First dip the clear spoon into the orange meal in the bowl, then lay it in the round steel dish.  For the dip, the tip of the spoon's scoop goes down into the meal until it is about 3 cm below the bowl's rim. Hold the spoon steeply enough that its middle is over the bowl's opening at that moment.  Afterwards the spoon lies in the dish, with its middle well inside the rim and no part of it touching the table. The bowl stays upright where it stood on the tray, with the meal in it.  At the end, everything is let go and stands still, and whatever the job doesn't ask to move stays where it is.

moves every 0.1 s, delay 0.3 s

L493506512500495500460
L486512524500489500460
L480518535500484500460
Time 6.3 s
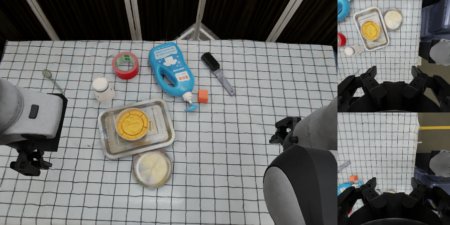C569 R561636272499600499498499400085e557549155 L438632280501600500497500400085e432549162

L476525541498482500460
L475528545496481500475
L476528545496481500486
L477528546496480500500
L477528547496480500500
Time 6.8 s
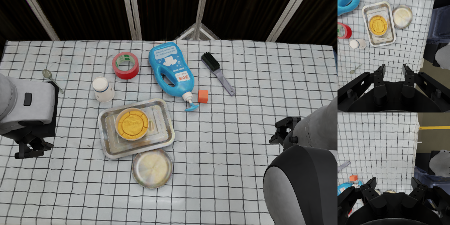C569 R561636272499600499498499400085e557549155 L433635288501600504510504401036e433547168

L479526543497481500500
L478526543497480500500
L478527543497479500500
L480525538497481500500
L479526540498480500500
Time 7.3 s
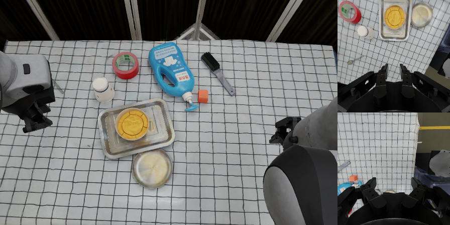C569 R561636272499600499498499400085e557549155 L425643302501600503532502405029e434542187

L479528541498479500500
L481525536498482500500
L481527537498480500500
L480529539498478500500
L483524533498482500500
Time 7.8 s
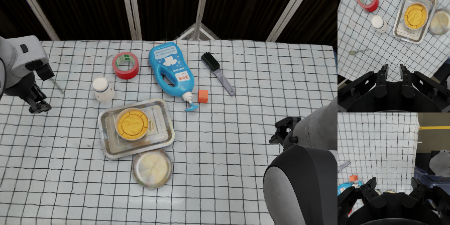C569 R561636272499600499498499400085e557549155 L418650314501600502554501416029e432542203

L482527535498480500500
L480529537498478500500
L484524531499482500500
L483527533499481500500
L482530534499478500500
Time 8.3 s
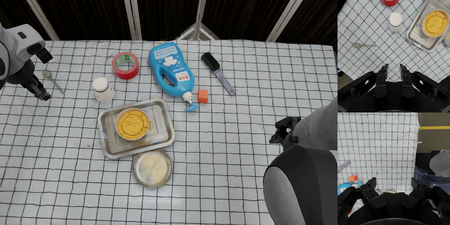C569 R561636272499600499498499400085e557549155 L412657325500600501572501430029e430544217

L481532537499474500500
L480535538499473500500
L481536538499472499500
L482537537499472499500
L485536536499472499500
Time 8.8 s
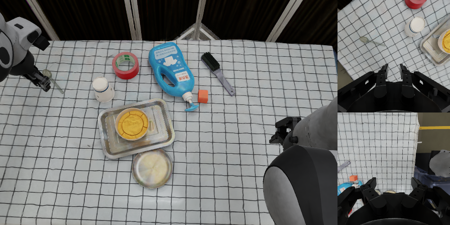C569 R561636272499600499498499400085e557549155 L406665335499600501587501451029e427548230

L486536534499472499500
L488535532499471499500
L489534531500471499500
L491534529500471499500
L492534527500472499500
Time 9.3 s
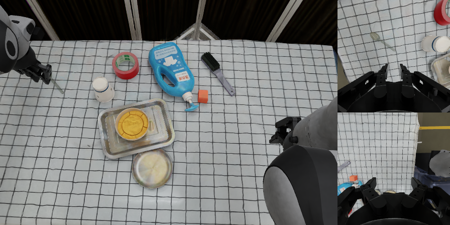C569 R561636272499600499498499400085e557549155 L399675345499600500599501483029e425556243

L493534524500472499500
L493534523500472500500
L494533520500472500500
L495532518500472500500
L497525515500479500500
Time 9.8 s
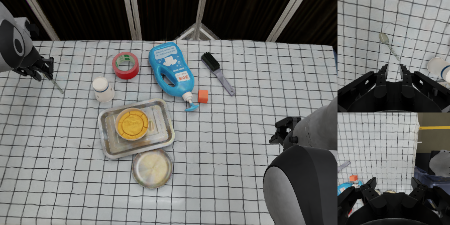C569 R561636272499600499498499400085e557549155 L396685352500600500598500517029e424563253

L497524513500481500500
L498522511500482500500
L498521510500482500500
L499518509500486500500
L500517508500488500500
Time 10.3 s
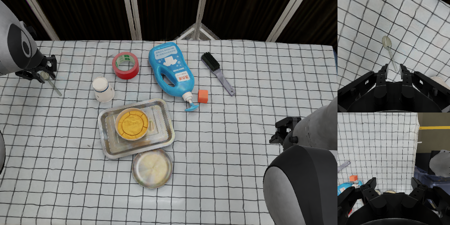C569 R561636272499600499498499400085e557549155 L394693355500600500590500544029e424569258

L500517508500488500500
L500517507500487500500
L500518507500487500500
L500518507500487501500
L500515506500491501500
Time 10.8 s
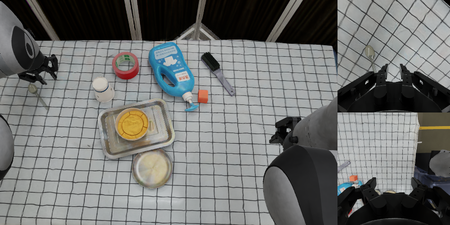C569 R561636272499600499498499400085e557549155 L394696356500600499582500557029e425572261

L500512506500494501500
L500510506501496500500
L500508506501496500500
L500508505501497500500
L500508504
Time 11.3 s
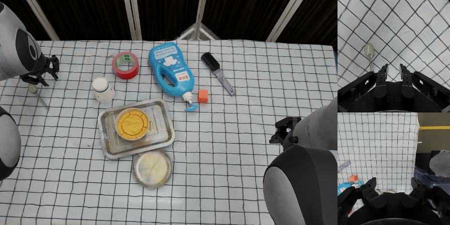C569 R561636272499600499498499400085e557549155 L394699357500600499576501565029e426574262

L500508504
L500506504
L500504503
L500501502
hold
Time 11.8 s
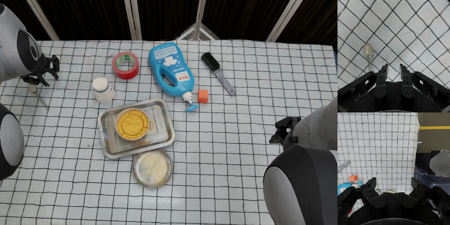C569 R561636272499600499498499400085e557549155 L393700357500600500575500566029e426575263

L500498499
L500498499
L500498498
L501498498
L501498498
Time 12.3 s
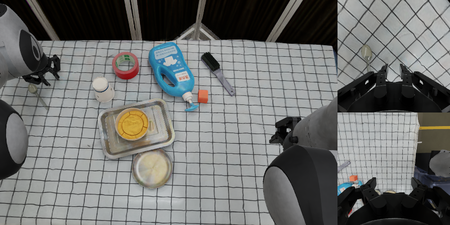C569 R561636272499600499498499400085e557549155 L393701359499600500574500567029e426576264

L501498498
L501499498
L501499498
L501498498
L501499498
L501499498
L501499498
L501499498
L501499498
L493492486
L486486475
L485486474
L482486470
L482489470
L483492471
L487496478
L490503483
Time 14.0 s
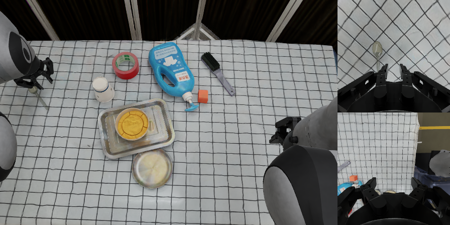C569 R561636272499600499498499400085e557549155 L389698352500600499573501568029e426571260

L493508489500503500500
L493512492500503500500
L494512494500503500500
L493512496
L493513497
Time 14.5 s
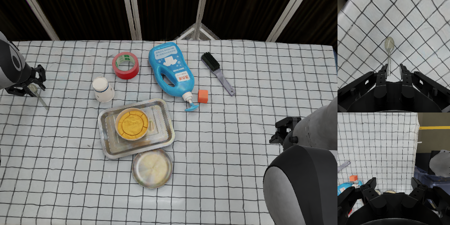C569 R561636272499600499498499400085e557549155 L386697344500600499573501568029e424567256

L493513498
L493514499
L494513501
L495511503
L496510504
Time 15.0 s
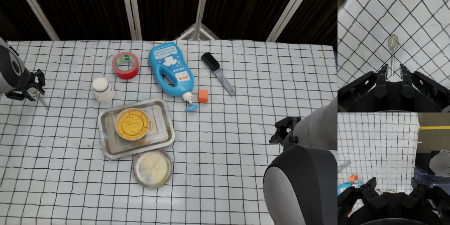C569 R561636272499600499498499400085e557549155 L384699341500600498574501568029e424567256

L497509505
L497508505
L497508504
L497506504
L498503504
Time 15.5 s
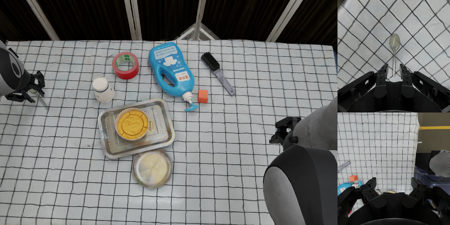C569 R561636272499600499498499400085e557549155 L384700341500600498574501567029e424568257

L499500504
L499498504
L500498503
hold
hold
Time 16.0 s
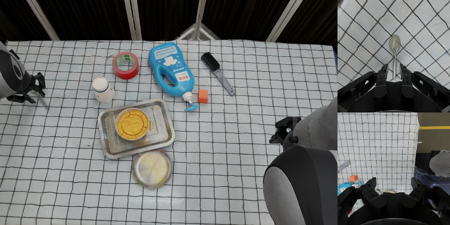C569 R561636272499600499498499400085e557549155 L383702341500600499575501566029e423569258

L501500498
L501500498
L501500498
L501500498
hold
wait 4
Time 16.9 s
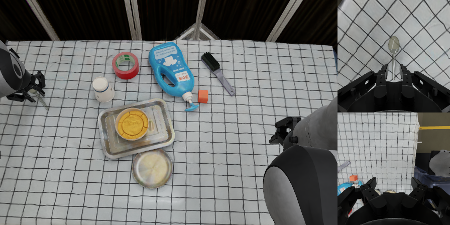C569 R561636272499600499498499400085e557549155 L383702342500600499575501566029e423569258

hold
L499501501
L498504503500501500500
L498506504
L498509504
L498511504
L498510504
L498510504
L498510504
L497509504
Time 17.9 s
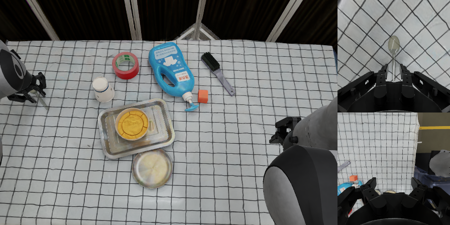C569 R561636272499600499498499400085e557549155 L383704342500600498575501566029e423570259

L497509504
L497509505
L497509505
L497509505503501501500
L497510505503501501500
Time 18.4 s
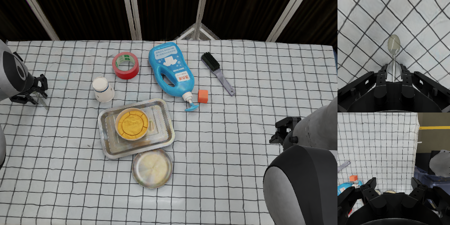C569 R561636272499600499498499400085e557549155 L383707342501600497575501566029e422572260

L500500500500500500500
hold
hold
hold
L500500500500500500471
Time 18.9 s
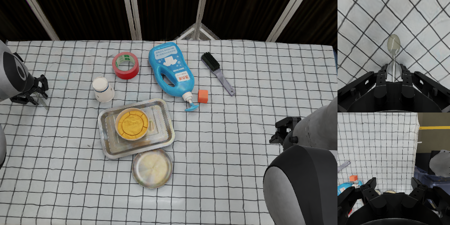C569 R561636272499600499498499400085e557549155 L383707342501600497575501566029e422572260

L500500500500500500471
L500500500500500500472
L498501498500500500487
L498501498500500500492
L498501498500500500492
L498501498500500500492
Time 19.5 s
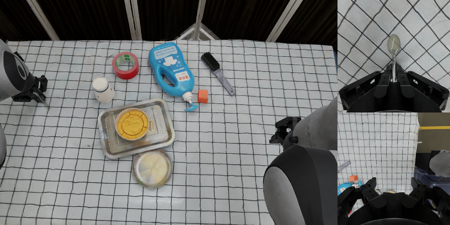C569 R561636272499600499498499400085e557549155 L384707342502600497575501566008e422572260

L498501498
L499501498
hold
hold
L501490499
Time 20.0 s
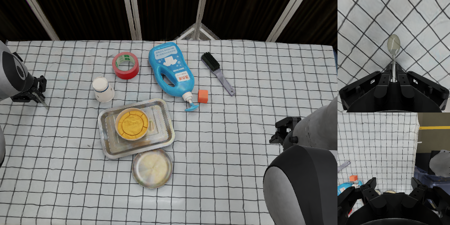C569 R561636272499600499498499400085e557549155 L383707342502600497575501566008e422572260

L501479499
L507463499496497494492
L514448498493494488492
L526439497491491484492
L536438497492488482492
L544448495492488483492
L548459492493489484492
L548468491493490486492
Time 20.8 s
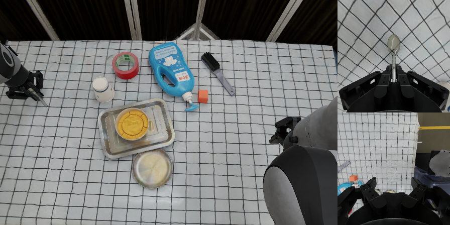C569 R561636272499600499498499400085e557549155 L387696340513599490572498569008e421569257

L547474490494491487492
L547476489494491488492
L547476487494491489492
L548476485494491489492
L549476483494491489492
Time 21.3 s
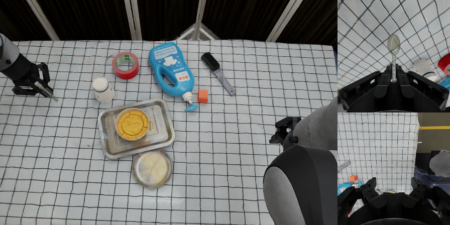C569 R561636272499600499498499400085e557549155 L403684337533593483564491577008e422564252

L549477482494492490492
L550478481494492490492
L551479480494492490492
L551480480494492491492
L551482480494492491492
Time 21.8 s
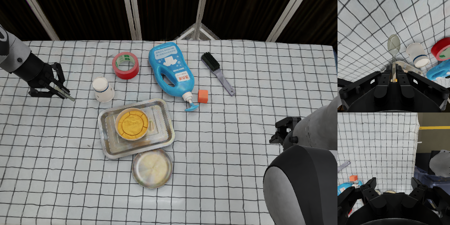C569 R561636272499600499498499400085e557549155 L420679333547586479556489582008e423561250

L551483480494492491492
L551483480494492491492
L551484479493492490492
L551484479493492490492
L550485479493492490492
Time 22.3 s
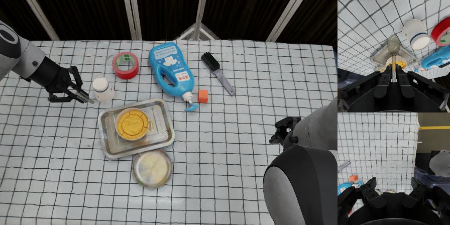C569 R561636272499600499498499400085e557549155 L437675327560577478548488587008e425558246

L550486480492491490492
L550487479492491489492
L550487479492491489492
L550489479491491488492
L550489480490491487492
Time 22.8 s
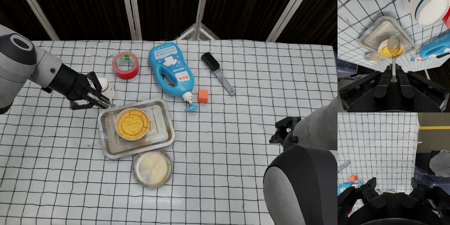C569 R561636272499600499498499400085e557549155 L455672322572566478539488591008e427556244

L542490482491492488492
L538492484490491487492
L533493487490490486492
L525495490491492488492
L516499494491492487492
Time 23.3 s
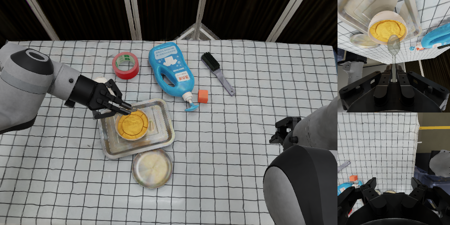C569 R561636272499600499498499400085e557549155 L472670316584550480529491595008e429556243

L510501499490491484492
L505508501492493487492
L502514501494495491492
L502516501497498496492
L503512502499499497492
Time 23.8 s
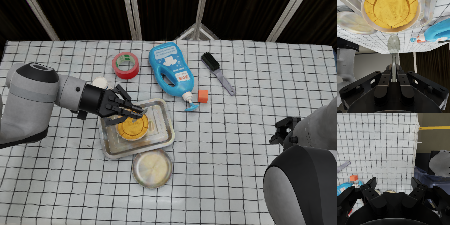C569 R561636272499600499498499400085e557549155 L480669313593533485517497598008e429557245

L504509503
L504508505
L503508505
L503510505
L503508505
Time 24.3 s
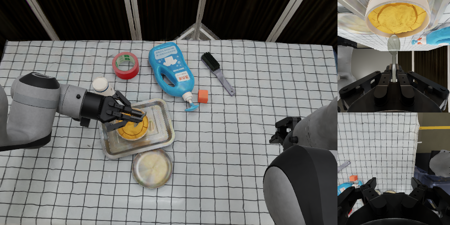C569 R561636272499600499498499400085e557549155 L480674312595529486514500599008e427560249

L503506506
L503504506
L502502506
L502501505
L502501505
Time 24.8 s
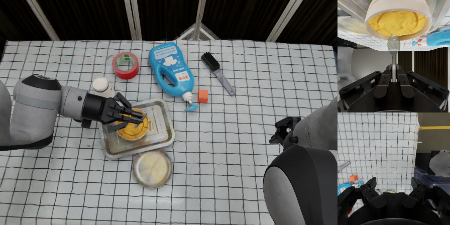C569 R561636272499600499498499400085e557549155 L480676312595528486515500599008e427562251

L502502504
L502502503
L501502502
hold
hold
